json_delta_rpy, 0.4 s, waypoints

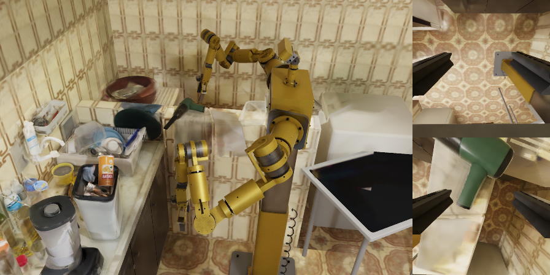R 433 -456 283, 24 -2 -97, 25 -96 8, 91. L 353 475 198, 0 -4 -100, 1 -100 4, 90. Camera 116 1552 1377, 11 -82 -56, -99 -14 0

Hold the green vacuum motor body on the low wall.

{"right": {"position": {"x": 7.4, "y": 21.8, "z": -8.4}, "rotation": {"roll": 4.9, "pitch": -1.6, "yaw": -26.0}}}
